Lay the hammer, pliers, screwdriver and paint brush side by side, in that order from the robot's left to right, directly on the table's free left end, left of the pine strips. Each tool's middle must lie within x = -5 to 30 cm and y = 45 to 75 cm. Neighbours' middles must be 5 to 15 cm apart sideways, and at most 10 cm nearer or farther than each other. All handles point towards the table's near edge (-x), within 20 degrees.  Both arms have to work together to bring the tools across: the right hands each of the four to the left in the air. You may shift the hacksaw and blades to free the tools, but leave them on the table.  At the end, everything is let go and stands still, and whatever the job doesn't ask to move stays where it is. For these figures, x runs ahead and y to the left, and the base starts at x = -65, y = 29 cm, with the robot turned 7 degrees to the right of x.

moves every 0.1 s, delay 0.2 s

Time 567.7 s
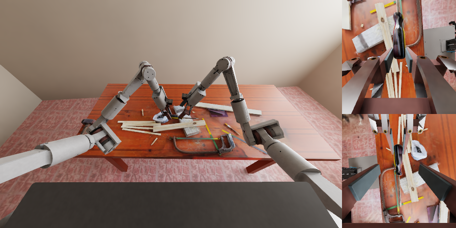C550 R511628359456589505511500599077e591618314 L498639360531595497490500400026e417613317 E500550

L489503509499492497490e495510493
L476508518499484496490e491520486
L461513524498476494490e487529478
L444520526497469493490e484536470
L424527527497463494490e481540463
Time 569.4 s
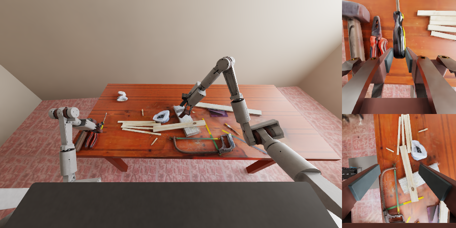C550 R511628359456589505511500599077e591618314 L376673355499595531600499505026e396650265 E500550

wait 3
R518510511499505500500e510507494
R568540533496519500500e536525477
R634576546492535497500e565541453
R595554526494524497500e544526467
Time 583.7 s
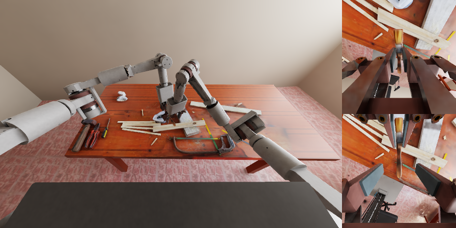C550 R502636352492598518589499545071e571613316 L496640363510598480589500546014e414570334 E500550

R500487497
R501486498
R501492499
Re495502497
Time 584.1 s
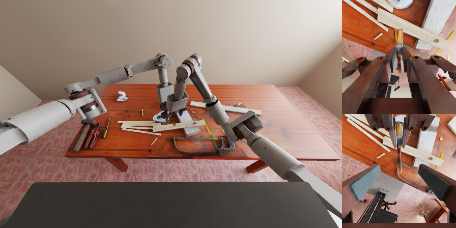C550 R502630350492598518589499545077e568611315 L496640363510598480589500546014e414570334 E500550

Re495503497
hold
hold
hold
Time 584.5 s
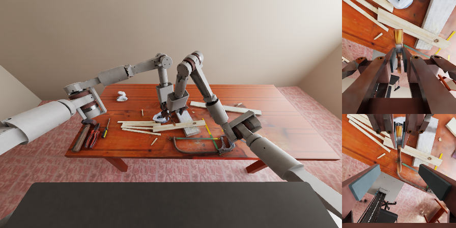C550 R502629350491598518589499545077e567611315 L496640363510598480589500546014e413570334 E500550

L496502502500501499490e496503500
L483509506500503499490e487509499
L467517511499505498490e475517498
L451526515499506497490e464525496
L436533517499507497490e454530492
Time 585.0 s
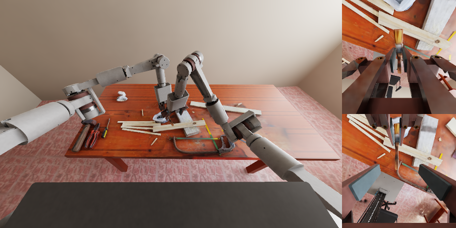C550 R502629350491598519589499545077e567611315 L489644366511597480591498541014e407574333 E500550

L422538515499508498490e447532487
L413540511500508498490e443533482
L404542507501508499490e439532476
L399540501501508501490e441528472
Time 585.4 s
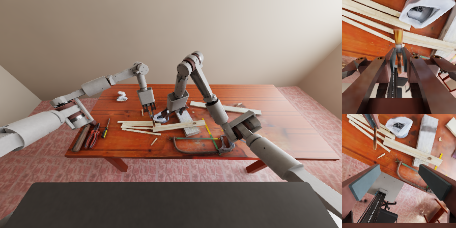C550 R502629350491598518589499545077e567611315 L457659373512597478596495529014e387586328 E500550

L400535495500509502490e445523469
L405530490500509502490e451518469
L414524488500508503490e456513470
L428518487500506503490e465508474
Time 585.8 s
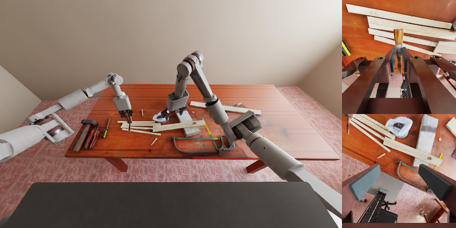C550 R502629350491598518589499545077e567611315 L415674372507597478599496514014e365596316 E500550

L445512488500505503490e473505479
L468506492500503502490e485503488
L488502497e494501495
L498501500
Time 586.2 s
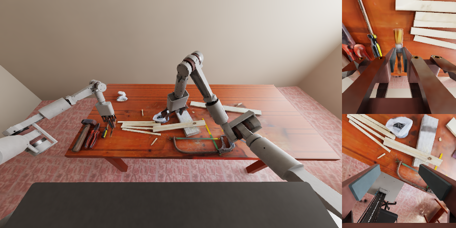C550 R502629350491598518589499545077e567611315 L391679367501598478600500506014e353599308 E500550

L500500500
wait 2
L500506500
L500512500
L500513499
L501513500
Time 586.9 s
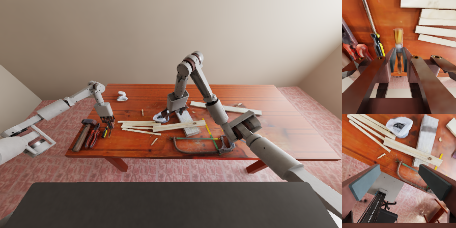C550 R502629350491598518589499545077e567611315 L391680367501598478600500506014e352600307 E500550

L500513500
L500513499
L500514500
L500513500
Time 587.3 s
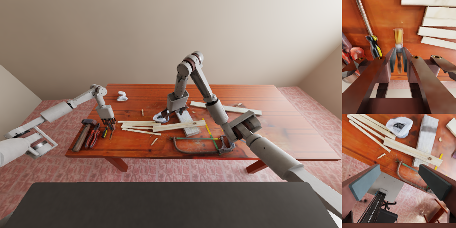C550 R502629350491598518589499545077e567611315 L391687367501598478600500506014e353602306 E500550

L500507499
L500502499499500500519
L500501500500500500519
L500500500500500500516
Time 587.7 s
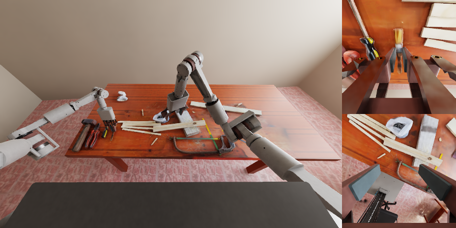C550 R502629350491598518589499545077e567611315 L391690367501597477600500506016e354603306 E500550

hold
hold
hold
hold
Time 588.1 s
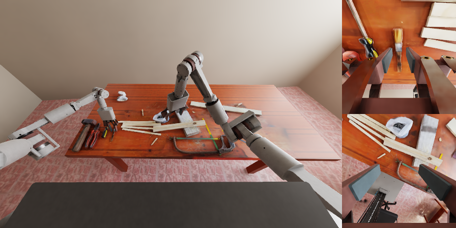C550 R502629350491598518589499545077e567611315 L391690367501597478600500506031e354603306 E500550

L500494500
L500488500
L501486501
L500486501
L500487500
L500487500
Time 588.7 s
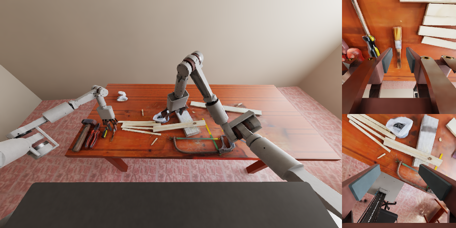C550 R502629350491598518589499545077e567611315 L391686367501597477600500505031e353602307 E500550

L500486501
L500486501
L500491501
L500498500
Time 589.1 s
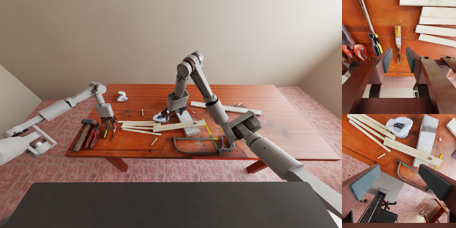C550 R502629350491598518589499545077e567611315 L391680367501597477600500505031e352600307 E500550

hold
hold
hold
hold
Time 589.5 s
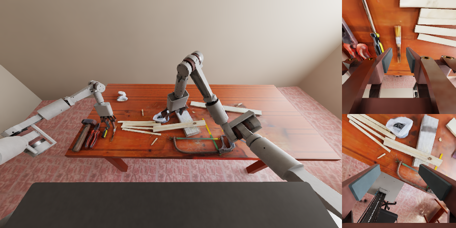C550 R502629350491598518589499545077e567611315 L391679367501597478600500505031e352599307 E500550

hold
hold
hold
hold
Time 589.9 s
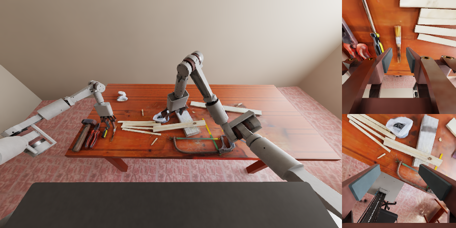C550 R502629350491598518589499545077e567611315 L391679367501597477600500506031e352599307 E500550

hold
hold
hold
hold
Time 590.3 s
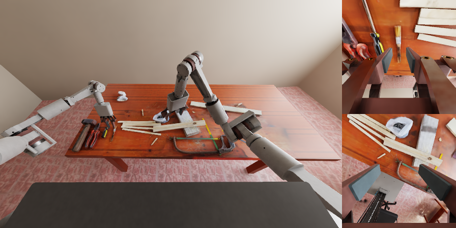C550 R502629350491598518589499545077e567611315 L391679367501597477600500506031e352599307 E500550

hold
hold
hold
hold
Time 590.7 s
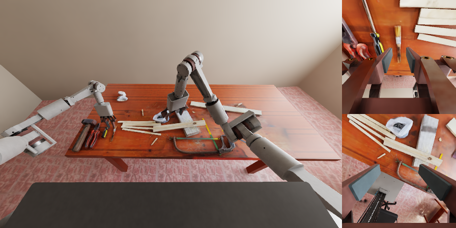C550 R502629350491598518589499545077e567611315 L391679367501597477600500506031e352599307 E500550

done
